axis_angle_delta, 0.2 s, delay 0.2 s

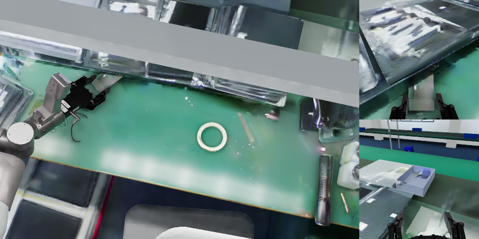R 471 -339 290, 94 26 -22, 26 -96 0, 70. L 491 290 24, 72 -58 -38, -63 -77 -1, 47. Camera 101 33 1089, 28 2 -96, 8 -100 0

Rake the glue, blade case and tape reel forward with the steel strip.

left position: -2.4 -3.2 0.1; rotation: -0.15 -0.16 0.97 15.0; gripper: 0.3
